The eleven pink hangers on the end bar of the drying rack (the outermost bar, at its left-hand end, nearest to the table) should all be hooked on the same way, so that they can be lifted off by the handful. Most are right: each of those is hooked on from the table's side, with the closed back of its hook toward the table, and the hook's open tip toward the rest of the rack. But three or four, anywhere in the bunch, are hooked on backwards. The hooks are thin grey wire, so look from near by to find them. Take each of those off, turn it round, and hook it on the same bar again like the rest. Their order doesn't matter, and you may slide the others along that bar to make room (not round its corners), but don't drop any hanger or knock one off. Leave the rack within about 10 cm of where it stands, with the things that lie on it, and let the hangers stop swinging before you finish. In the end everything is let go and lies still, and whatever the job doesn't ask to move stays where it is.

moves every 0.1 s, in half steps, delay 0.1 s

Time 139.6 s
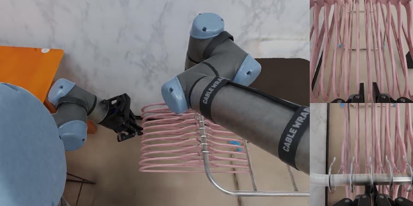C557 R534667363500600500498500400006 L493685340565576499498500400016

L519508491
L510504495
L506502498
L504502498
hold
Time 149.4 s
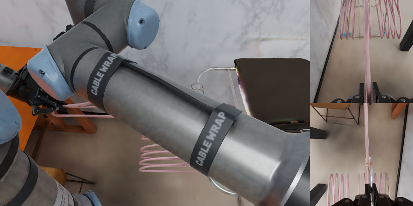C557 R470634353500600500502500600006 L427664353565576499499500400016

L430420501
R500500500500492500493 L432422501
R500500500500482500493 L438428500
R500500500500464500493 L456450499
R500500500500448500493 L472468500
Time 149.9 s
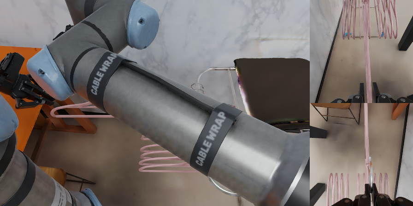C557 R470633353500600500497500600006 L418653354565576499499500400016

R500500500500424500493 L484482499
R500500500500406500493 L492492499
R500500500500380500493 L494496498
R500502500500362500493 L496498498
R500502500500346500493
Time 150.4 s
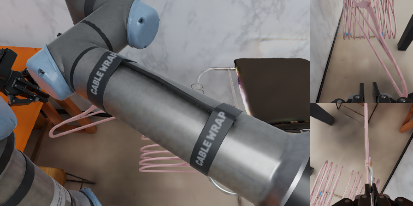C557 R470633353500600500452500588006 L417651354565576499499500400016

R500502500500334500493
R500502496500328500493
R499500492500324500493
R501500482500322500493
R500500472500320500493
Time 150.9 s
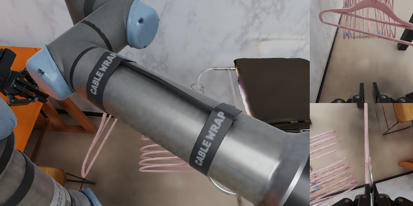C557 R470634352500600499402500520006 L416651353564576499499500400016

R501500462500318500493
R499498454500316500493
R501498448500316500493
R500498446500316502493
R501498448500326502493
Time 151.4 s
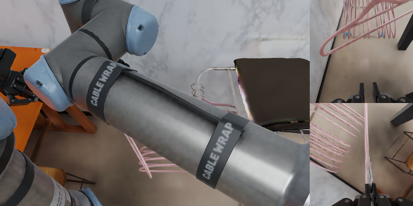C557 R470634347501600499419500441006 L416651353564576499499500400016

R499498450500336502493
R531512458500366502493 L516506495
R562524464500392500493 L529514488
R611544475500430500493 L559526476
R651560484500458500493 L584538464
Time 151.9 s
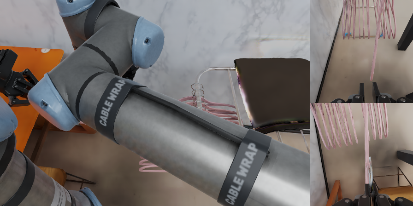C557 R474635340500600499489499401006 L418652353564576499499500400016

R680572490500478500493 L611550452
R698580493502490500493 L632560443
R704584494 L648566436
R706584494 L656570431
R686576496 L662572429
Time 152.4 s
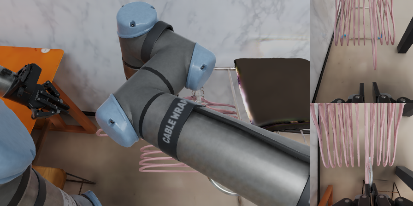C557 R498646339501600500498500400006 L434659346564576499499500400016

R666566495 L663572427
R636552495 L663574427
R614542496 L663574427
R592536498 L663574427
R578534499 L663572427
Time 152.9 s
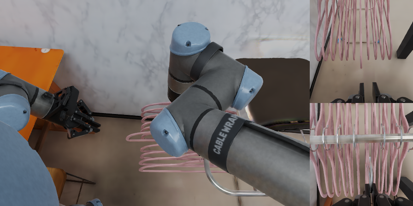C557 R524656338501600500498500400006 L461672334564577499499500400016

R564536498 L663572427
R554538498 L661572427
R542540499 L648566432
R532542500 L634560437
R522540499 L605546449
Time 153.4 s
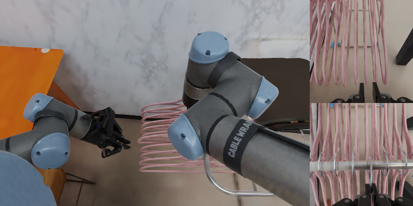C557 R532661338500600500498500400006 L485682324564577499499500400016

R516540499 L582534460
R510530499 L552522474
R506522500 L531514484
R504512500 L515508491
R504508500 L508504495
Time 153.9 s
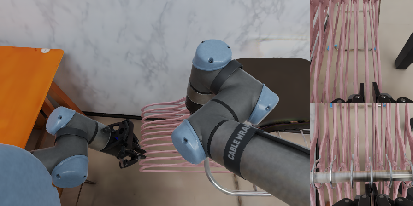C557 R534666338500600500498500400006 L494686319564577499499500400016

R502504500 L504502498
hold
hold
hold
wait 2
R500500500498500500514 L512510501
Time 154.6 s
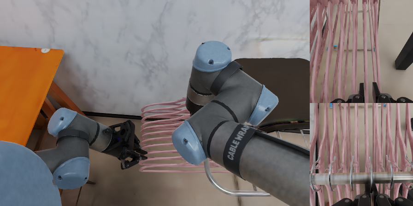C557 R534666338501600500498500400006 L495687319564576499499500400016

R500500500498500500506 L524522500
R494484500500500500506 L534532502
R488466501500500502506 L540540499
R486436501 L542544499
R486410499 L542548499
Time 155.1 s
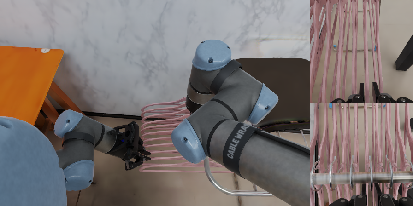C557 R533664338501600500498500400012 L499691319564576499499500400016

R497372488 L538544499
R506342476 L534540500
R526328444 L524530498
R542322415500498500500 L516518499
R551334400 L508510499500500500485
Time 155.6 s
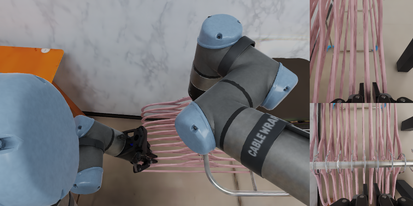C557 R534643334500600500498500400012 L504697319564576499499500400016

R557348392 L504506500500500500485
R550378408 L502502502500500500485
R541406425
R527438450 L500500502500500500493
R516462469 L500500502500500500493
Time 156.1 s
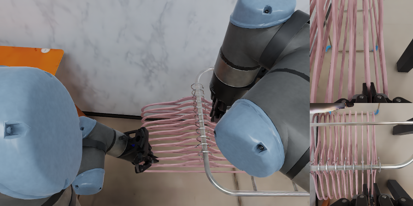C557 R542624321500600500499500400012 L505697319564576499499500400007

R507480483 L500500502500500500493
R503490492 L500500500
R500494496
R500498500
hold
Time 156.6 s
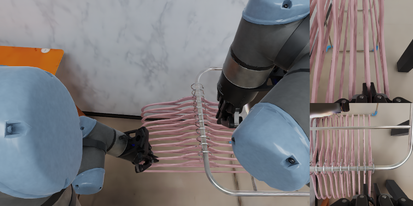C557 R543621318500600500499500400012 L505697319564576499499500400007

R498504504
R498504504
R498504504
R498504502
hold
hold
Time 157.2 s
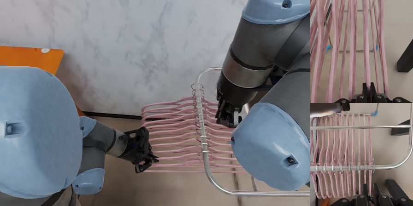C557 R543622319500600500499500400012 L505697319564576499499500400007

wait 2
L496488500500500504493
L492476501500500506493
R502500500500506500500 L492462501501500510493
R502500500500516500500 L492454503501500512493
R502498500500534500500 L498448502501500514493
R500498500500550500500 L502446502501500516493
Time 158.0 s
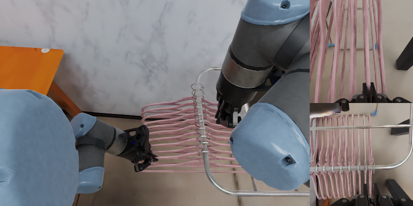C557 R543622319500600500495500400012 L504693319561579499499500400007

R500498500500572500500 L512444501499500516493
R500498500500590500500 L520444501499500516493
R500498500500612500500 L536450500499500518493
R500498500500630500500 L550458501501500520493
R500498500500648500500 L548494501501500520493
